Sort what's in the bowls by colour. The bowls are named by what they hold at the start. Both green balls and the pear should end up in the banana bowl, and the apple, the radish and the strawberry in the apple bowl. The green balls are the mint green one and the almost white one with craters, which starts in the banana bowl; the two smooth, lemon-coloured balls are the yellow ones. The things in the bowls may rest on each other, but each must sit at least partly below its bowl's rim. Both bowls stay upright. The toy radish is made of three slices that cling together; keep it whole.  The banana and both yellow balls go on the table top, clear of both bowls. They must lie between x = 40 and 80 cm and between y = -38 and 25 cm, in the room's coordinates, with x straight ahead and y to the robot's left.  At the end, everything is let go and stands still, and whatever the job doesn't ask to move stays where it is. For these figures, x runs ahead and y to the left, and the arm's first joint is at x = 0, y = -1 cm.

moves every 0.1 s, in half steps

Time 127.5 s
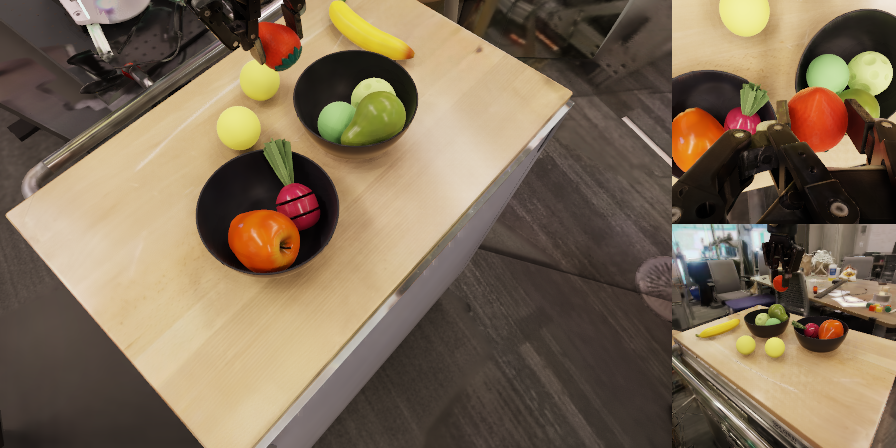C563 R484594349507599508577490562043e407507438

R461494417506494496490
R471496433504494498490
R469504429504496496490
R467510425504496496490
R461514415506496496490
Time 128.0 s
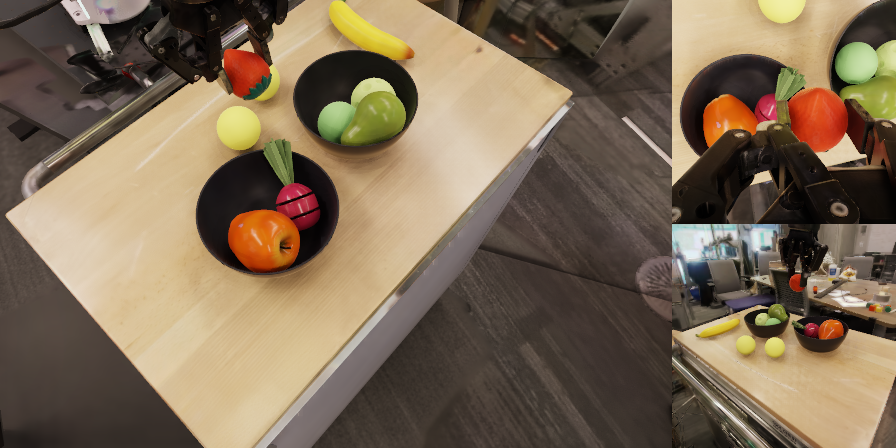C563 R478592339508599510577487563043e408509433

R465542425506496496490
R476570439504496496490
R486586455
R499598466
R503602474
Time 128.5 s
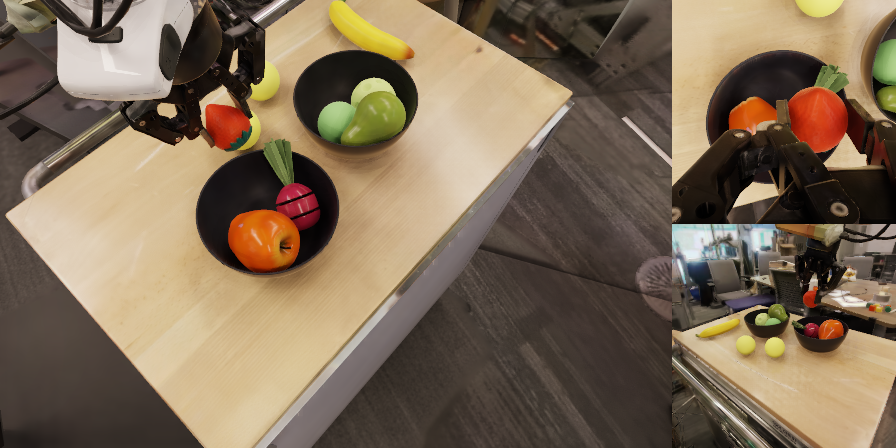C563 R472604330509599514576484563043e410514425

R503606482
R501580486
R500580490
R500582492496498496490
R500572492496498496490
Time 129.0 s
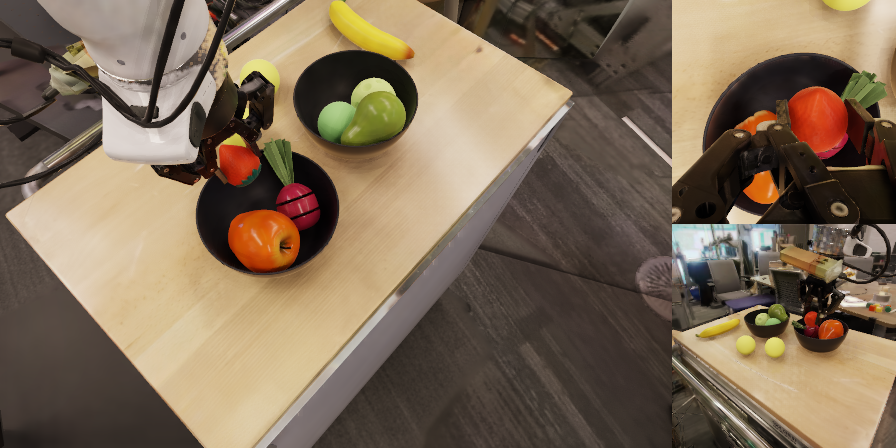C563 R472619329508599515576484563043e413517421

R500572494
R502570492496498496490
R504564492496498496490
R504558494496498496490
R504548494496498496490
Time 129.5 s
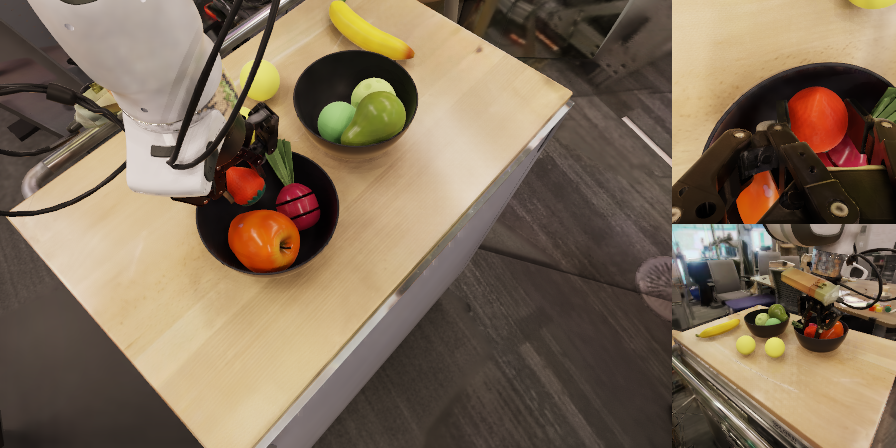C563 R472629329508599515576484563043e415519418

R502540494496498496490
R502534494494496496490
R502528494494496496490
R502522494496498496490
R502518496496498496490
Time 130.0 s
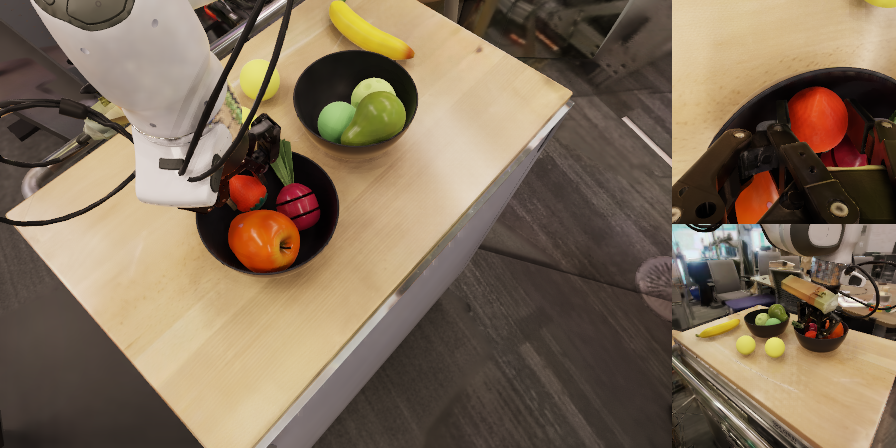C563 R472633329508599515576484563043e415520417

R502514494496498496516
R502514494496498496516
R502512494496498496516
R502512494496498496509
R500500494
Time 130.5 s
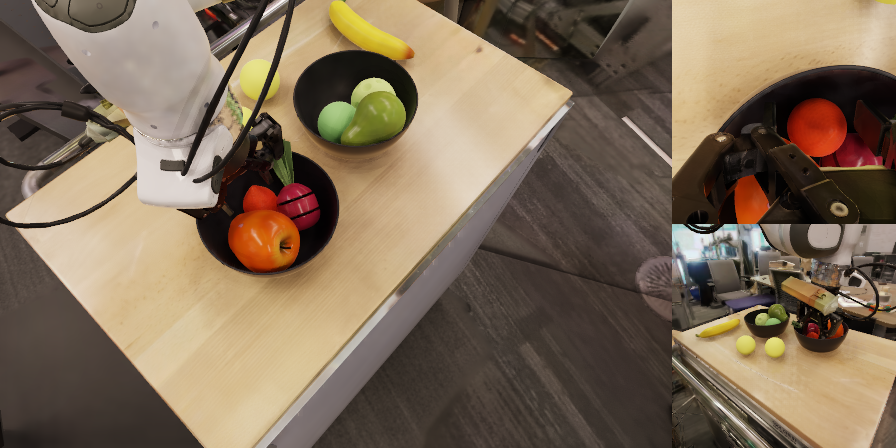C563 R472634329509599514576485563059e415520417

R498486494
R496464494
R494444492
R494416488498500500500
R491396486
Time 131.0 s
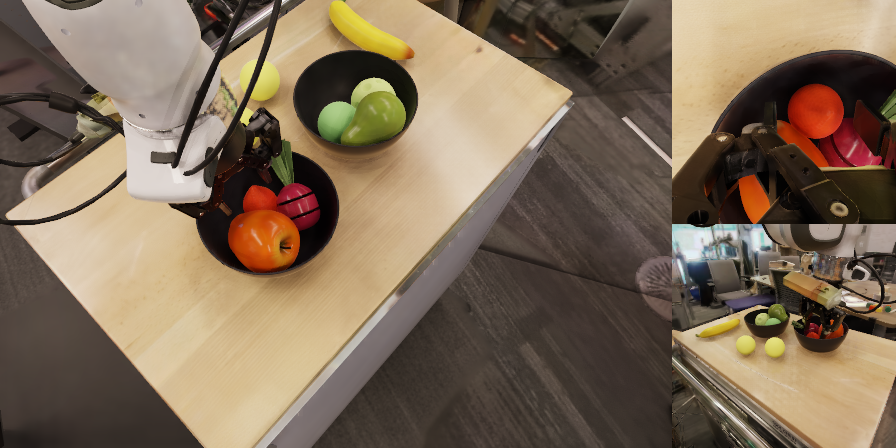C563 R473628326510599512575485564058e414519418

R489376482496498504529
R487364476494500508529
R485370477494500510526
R483380477494502512517
R483420485496502512508
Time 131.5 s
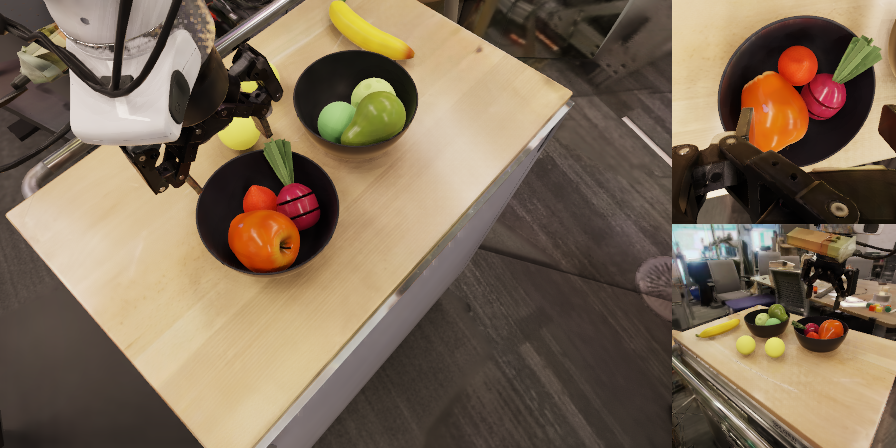C563 R473608323511599508574486566087e412516421

R484456491498504512500
R482482497500504512500
R482494499502504512500
R484494499502504510500
R486494497500504510500
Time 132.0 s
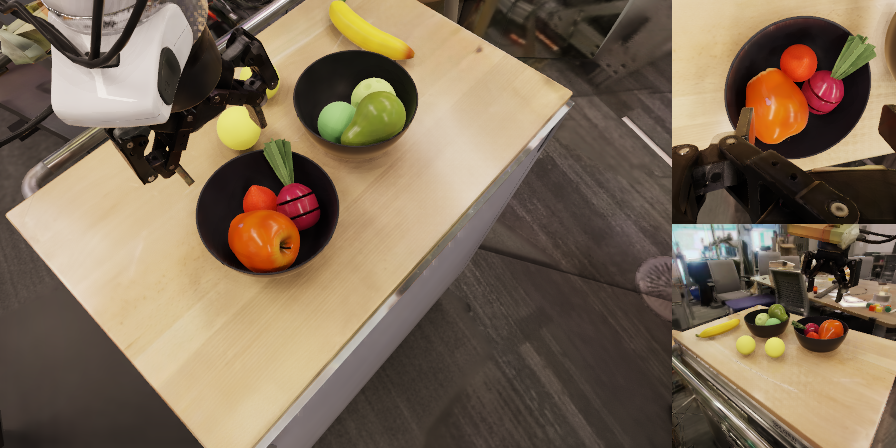C563 R472603322509599508574488566087e412516422

R490494496500504508500
R494496496
hold
hold
hold
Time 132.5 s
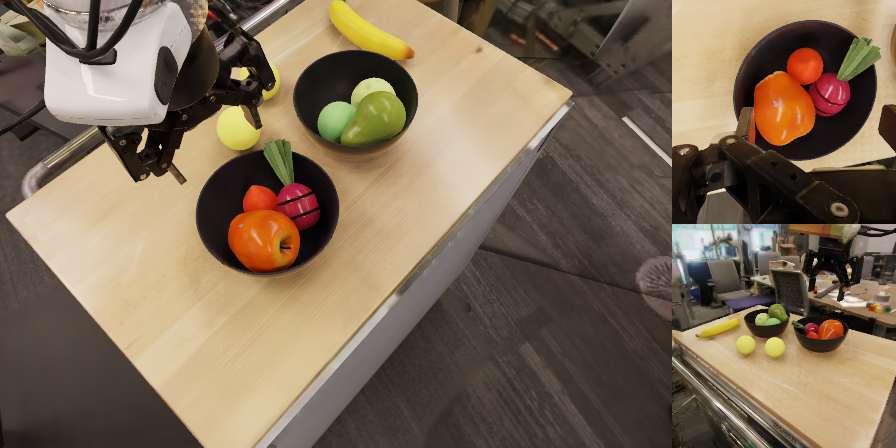C563 R471602321506600508576491564087e412516421

hold
hold
hold
hold
hold
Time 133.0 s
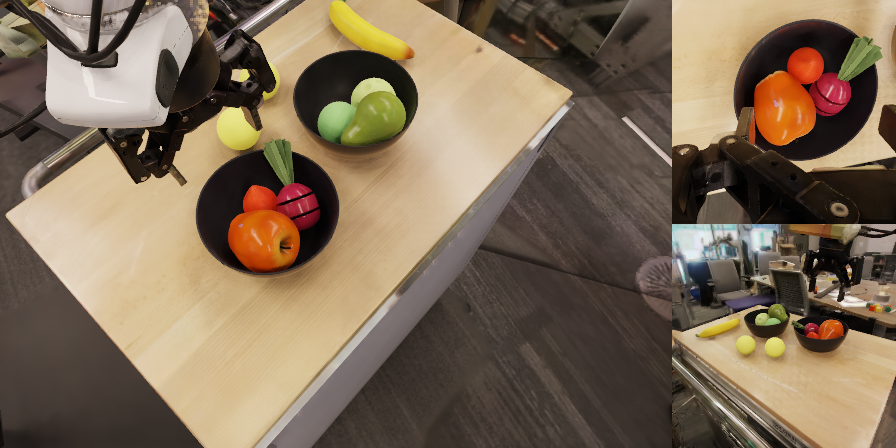C563 R471602321506600508576491564087e412516421

hold
hold
hold
hold
hold
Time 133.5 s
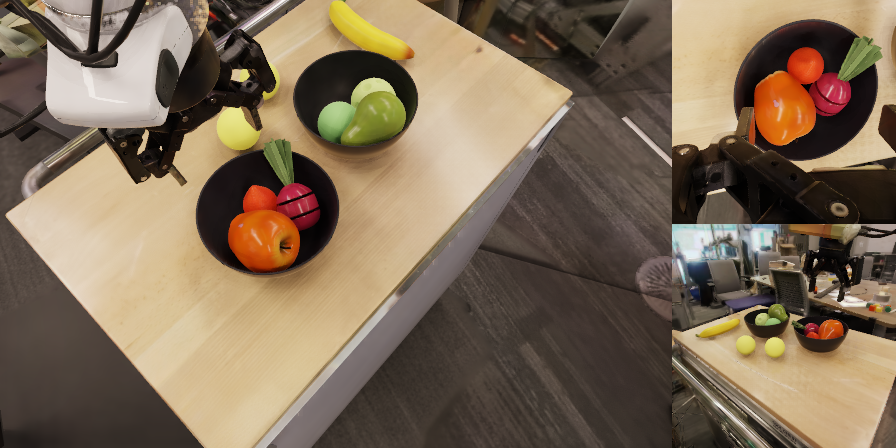C563 R471602321506600508576491564087e412516421

hold
hold
hold
hold
hold
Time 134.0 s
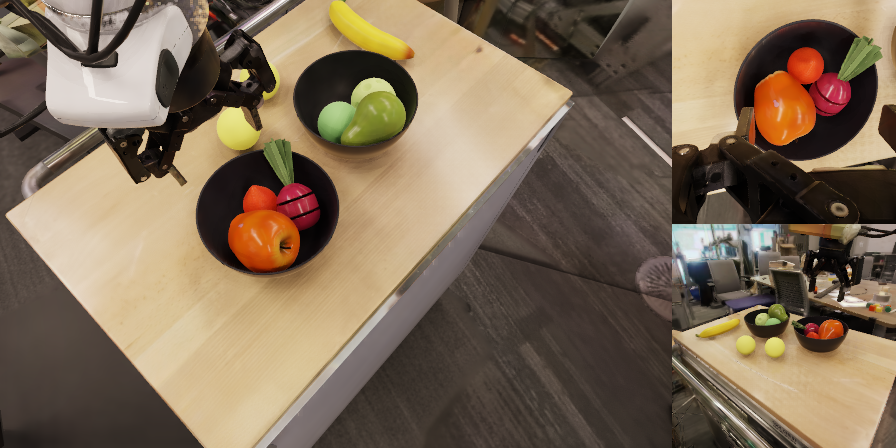C563 R471602321506600508576491564087e412516421

done
